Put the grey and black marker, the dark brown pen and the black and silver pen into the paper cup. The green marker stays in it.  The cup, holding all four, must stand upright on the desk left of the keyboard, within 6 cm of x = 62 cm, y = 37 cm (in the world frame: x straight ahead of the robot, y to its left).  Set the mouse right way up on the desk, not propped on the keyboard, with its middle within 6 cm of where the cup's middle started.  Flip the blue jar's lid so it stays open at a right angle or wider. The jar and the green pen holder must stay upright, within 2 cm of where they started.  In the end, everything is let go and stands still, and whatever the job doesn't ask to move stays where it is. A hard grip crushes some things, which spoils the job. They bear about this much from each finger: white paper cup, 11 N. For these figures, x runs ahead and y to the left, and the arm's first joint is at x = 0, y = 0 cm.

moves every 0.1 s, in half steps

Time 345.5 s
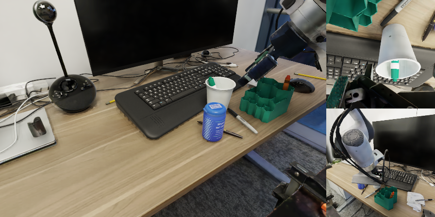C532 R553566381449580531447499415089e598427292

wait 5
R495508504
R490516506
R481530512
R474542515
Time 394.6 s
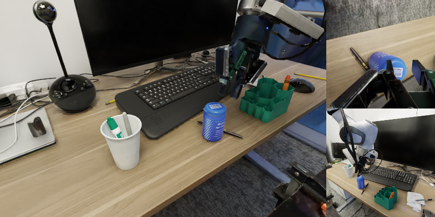C532 R537564353471592473414462465036e591427286

R562512495551472510500
R555516498551472510500
R546522497552474512500
R542526496551474510500
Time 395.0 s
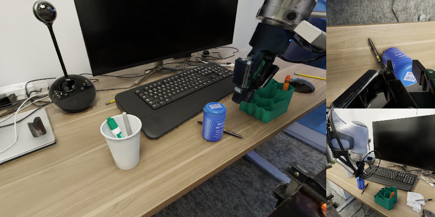C532 R544568354470595492422470445036e594424283

R538532498551474510500
R538536502550474508500
R533534508546476508500
R530528512536482503500e503512529
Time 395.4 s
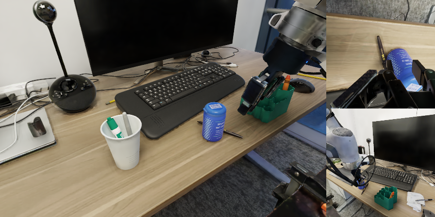C532 R547573352464593509431480431036e594424283

R526532516532484500500e495520532
R522532517532486498500
R515532522530486499500
R511532523527488498500
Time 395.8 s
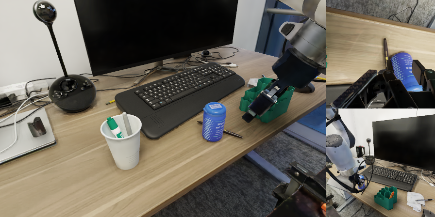C532 R550577351460590518437487424036e593426286

R510530524523490497500
R508528525523492497500
R504524522521492498500
R504524520521492498500
